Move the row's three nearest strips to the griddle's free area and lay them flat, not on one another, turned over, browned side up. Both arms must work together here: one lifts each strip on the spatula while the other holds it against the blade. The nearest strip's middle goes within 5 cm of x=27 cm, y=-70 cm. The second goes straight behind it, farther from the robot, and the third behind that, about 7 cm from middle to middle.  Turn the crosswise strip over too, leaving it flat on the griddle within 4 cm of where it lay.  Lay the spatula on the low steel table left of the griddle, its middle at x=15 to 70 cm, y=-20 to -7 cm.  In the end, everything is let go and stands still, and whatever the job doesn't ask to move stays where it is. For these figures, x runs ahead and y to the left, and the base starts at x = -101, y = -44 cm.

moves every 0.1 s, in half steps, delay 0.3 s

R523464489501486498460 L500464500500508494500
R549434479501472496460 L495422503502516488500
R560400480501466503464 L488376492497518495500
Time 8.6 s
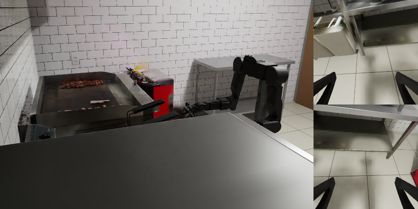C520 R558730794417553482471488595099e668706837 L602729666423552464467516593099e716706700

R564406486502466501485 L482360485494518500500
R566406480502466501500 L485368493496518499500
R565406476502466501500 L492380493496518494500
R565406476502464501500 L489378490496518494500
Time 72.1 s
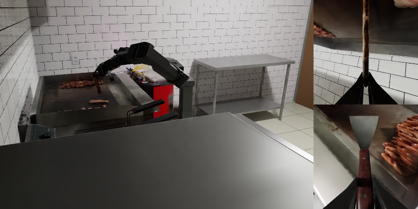C520 R417625818468567433410500543024e497606890 L395615706417555513495516401007e489560655

L509518491412560510495
L512512526446532498495e488508502
L507506548479500491495e473506522
L507508568491502493495
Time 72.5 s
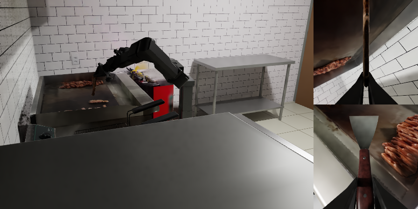C520 R417625818468567433410500543024e497606890 L397616708419556514449442436007e491554661

L510518572485502490495
L513522565482496485495e459510543
L509512564483500490495e460520529
L504518567485502490495
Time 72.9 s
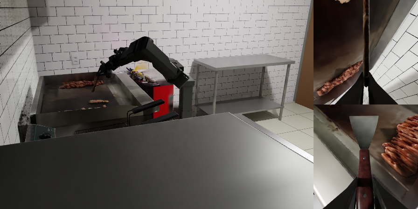C520 R417625818468567433410500543024e497606890 L399617716422562506443433453007e487554666

L505524561478498487495
L504520557481500489495e461516547
L504524553479500489495e458526542
L503534551480496483495
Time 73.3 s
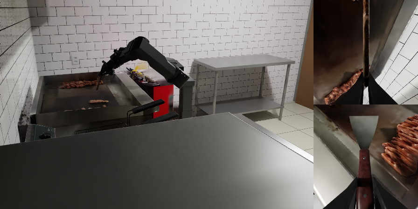C520 R417625818468567433410500543024e497606890 L401620727428569494438432461007e481555675

L506540559473496480495
L506540557470498482495
L501542536470494482495e465530576
L498546528470492482495e466536570
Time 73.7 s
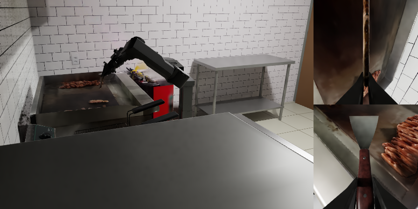C520 R417625818468567433410500543024e497606890 L404625738435574480431433472007e474557688

L497560532482496487495
L499568534489498492495
L502552512493498493495
L499556504
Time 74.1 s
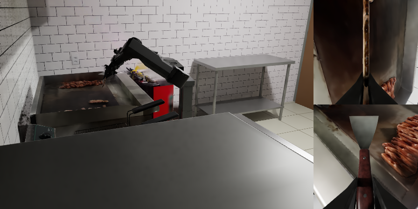C520 R417625818468567433410500543024e497606890 L405633746445575462424437484007e468560704

L498562500
L500568502e468550497
L508556503e471544492
L508538503
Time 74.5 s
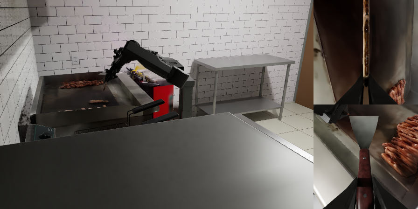C520 R417625818468567433410500543024e497606890 L405642750448574459423438485006e465566711

L504520501
L504516499
L504514499500502498514
L504514501500502498509
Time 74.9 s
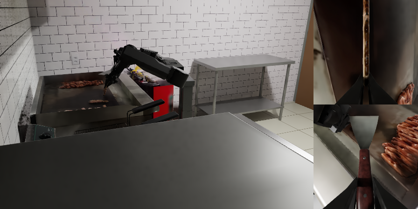C520 R417625818468567433410500543024e497606890 L405650750448575458423438486006e460572711

L504512499500502498507
L504512499
L506512499
L506512499
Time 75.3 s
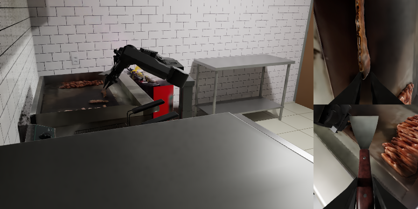C520 R417625818468567433410500543024e497606890 L404651750448574458423438485015e460572711

L508506499500502498513
L508500501500502498513
L515484510500500500518e503496494
L520470517500500500512e508484499
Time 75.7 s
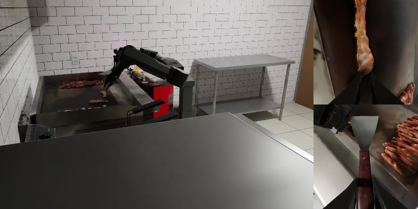C520 R417625818468567433410500543024e497606890 L405652750448575458423438486018e460573711

L525454508512504500514
L526440488520504499508
L524440457531504498500
L519450438535502497500
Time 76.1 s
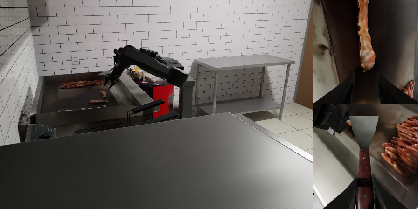C520 R417625818468567433410500543024e497606890 L408649752448575459422439486039e461572709

L522464428531502494500e539470384
L520466428527504498500e545474393
L515468435518504501500
L514480431518502499500
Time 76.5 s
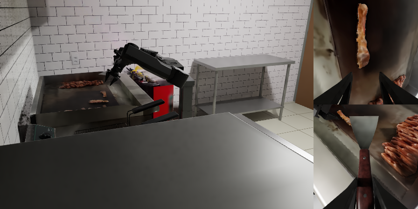C520 R418625818468567433410500543024e497606890 L411641747448581475421443478044e464566695

L514482431518502499500
L512478429518502499500
L508474426518502501500
L506474426518502503500e548524406
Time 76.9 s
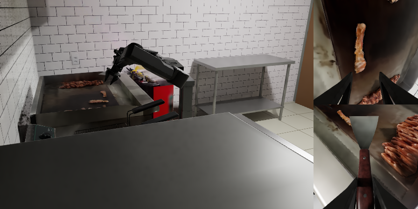C520 R418625818468567433410500543024e497606890 L413636735448585491419448472044e471564676

L508478428516500500500e547528414
L506482430516500500500
L508492432514500498500
L504492430514498500500
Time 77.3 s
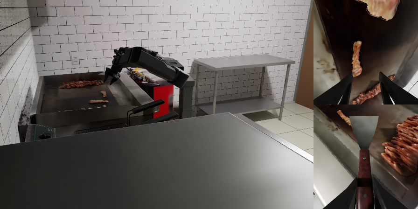C520 R417625818468567433410500543024e497606890 L415632720449586503418453468044e481567656

L501492452510496499500
L498492459508496501500
L497492465508500501500
L494490455508496501500
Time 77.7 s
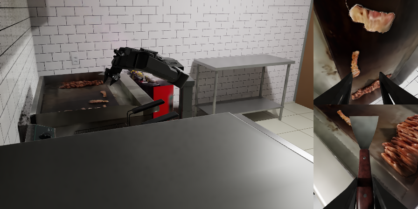C520 R417625818468567433410500543024e497606890 L417630709450586512417457465044e489571644

L490488456506494501500
L491490466506496503500
L492490471506494503500
L494492469504494501500
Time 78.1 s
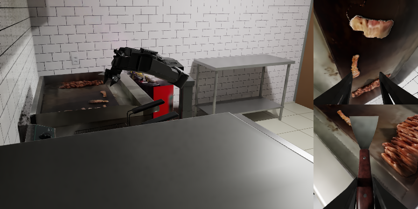C520 R417625818468567433410500543024e497606890 L418630704451586516416459465044e493573640

L494490471504496501500
L492490471506496501500
L492490473506496501500
L493492479504494503500
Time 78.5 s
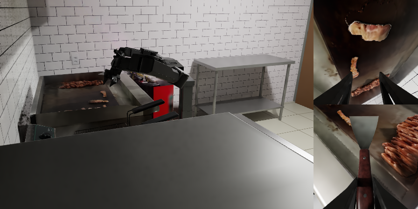C520 R417625818468567433410500543024e497606890 L418630700451586517416459465044e495574638

L494492485504494503500
L495494489
L497494490
L497494490
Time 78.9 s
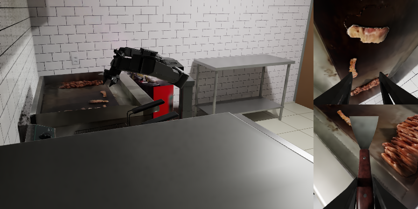C520 R417625818468567433410500543024e497606890 L418629698451585519416460464044e497575636

L497494490
L497494492
L497496495
L496498497
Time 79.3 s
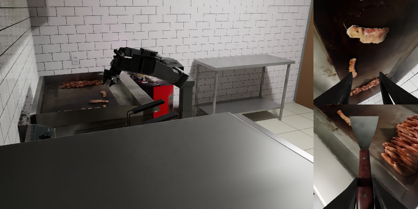C520 R417625818468567433410500543024e497606890 L418629697451585519416460463044e497575636

hold
hold
hold
hold
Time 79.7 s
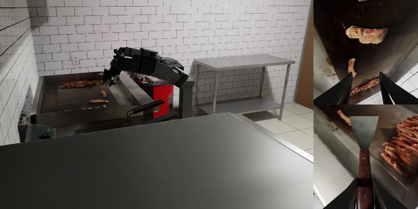C520 R417625818468567433410500543024e497606890 L418629697450585519417460462044e498575635

L500500498523460491500
L500500498547420482500
L513510506551416479500
L521520521552418477500
L519516523552420477500
L516512527550422479500e463532505
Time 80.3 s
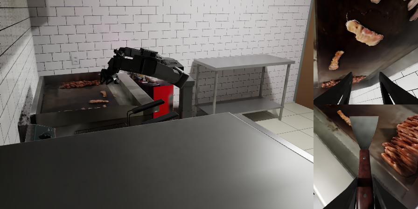C520 R417625818468567433410500543024e497606890 L414626694448583518435474429044e498576635

L512508532549422481500e449552507
L510508540553422481500
L503502535553420483500
L493496531557418482500
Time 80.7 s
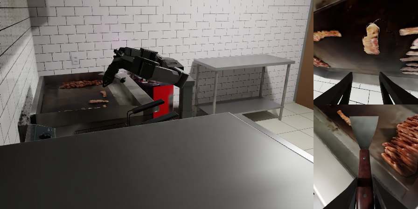C520 R417625818468567433410500543024e497606890 L416628691449584516507523403044e495582634

L482488512559406482500
L484486488564380473500e548410503
L486492456561362466500e554430491
L490508442556368463500e545476480
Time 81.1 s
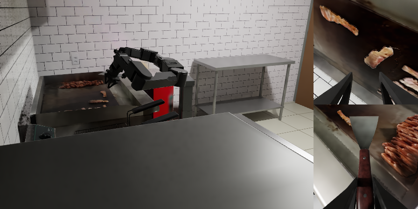C520 R417625818468567433410500543024e497606890 L419630700451584523553550432044e487595633

L503522468546400472500
L518520513554416475500
L523520522550420477500
L522518517551420479500
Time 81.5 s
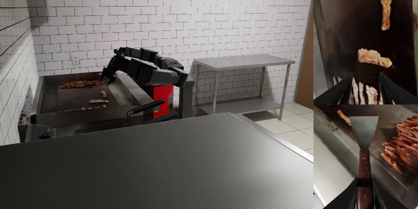C520 R417625818468567433410500543024e497606890 L414626694448584517584547526044e494586632

R514498474501500496490 L522510517528454486500e490516499
R528498445501498492490 L522508517506488489500e492506503
R546494422499490494490 L510502512501494492500
R535490436500490498490 L508500513499498494500
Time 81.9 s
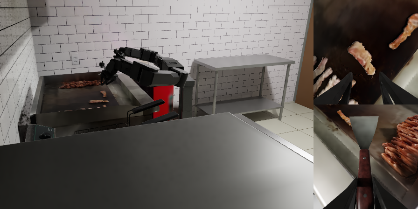C520 R417625818468567433410500543024e497606890 L415627693449584517553516583044e495588630

R533488438500490498490 L509498509499496494500
R532488434499494496490 L509496505499494494500
R540488419499490496490 L509496505499494494500
R533488436500490500490 L507498509499496494500e498474512
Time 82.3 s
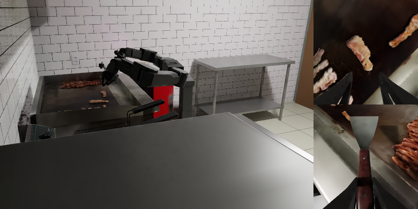C520 R422626810471569433410505544024e495606889 L417628692453587515546510588044e495589630

R533490440500490500490 L508500503499496494500e503472510
R531490436498494498490 L507498493497492493500
R540488419498490498490 L510500489499490492500
R533490438500490500490 L505502493501494494500
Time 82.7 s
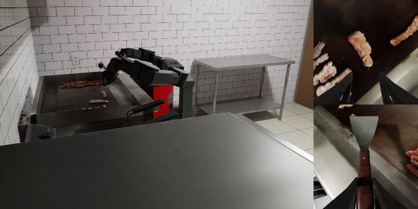C520 R427625798475570433410510543024e490605887 L419626690456589512539507592044e496587630

R533490442500492500490 L506500489501494494500
R529490438499496496490 L509502477501488492500e514478502
R540490419500490498490 L509502467501484492500e520474501
R533492440500490500490 L506498475496490497500
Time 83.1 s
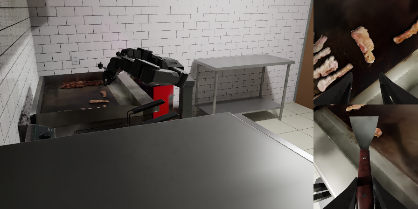C520 R431625787479570432410513542024e483604884 L420626688459591509534506594044e497584631

R534494444500490498490 L507504477501490496500
R529494437499496496490 L510506471501488492500
R538494421498492498490 L513506464501486490500
R534496442502490500490 L507502477501490494500e516480502
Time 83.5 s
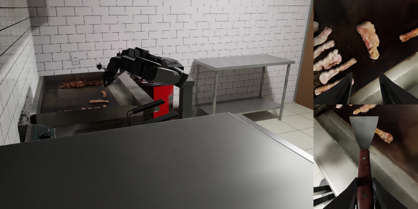C520 R435625775482571431410517540024e475601879 L421626683462592507526504596044e500581631

R532498448502492498490 L508504475501490494500e518478503
R529496439499496496490 L509506467497488493500
R537498423501490496490 L511510463501486492500
R534500444502490498490 L510508473501490494500
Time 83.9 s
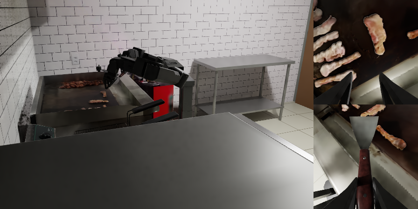C520 R439625764485571431410520539024e467599871 L423627678467594505519501598044e502581630

R527498449500494498490 L508506473501490494500
R526500443499496496490 L510508471501488494500e514482504
R535500424501492496490e444500427 L511512463501484492500e516482502
R530500446500492498490e458508443 L508506471499490496500
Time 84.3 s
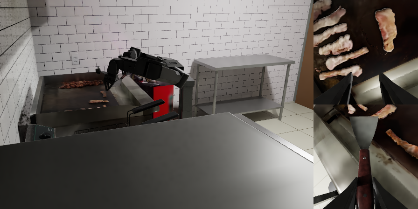C520 R443625753489571431410522537024e459597863 L425629672470595503512501599044e505580629

R530500446496492497490 L505510477501490496500
R522510443499498494490 L510514471501488492500
R533510424501492492490 L511518467499486490500
R528508445501492494490e461526436 L505512477501490494500
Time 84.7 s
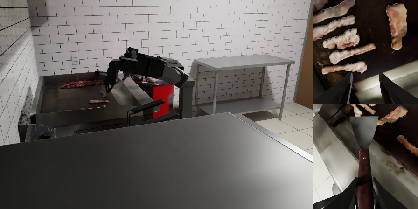C520 R447625741491571430410525537024e450596851 L427630666474597501504500600044e507578629

R513508451499498492490e466536443 L505514480501490496500
R511508439495500491490 L507518477501486494500
R521508422497496492490 L510526473501486490500
R518504444499494494490 L507518483501490492500
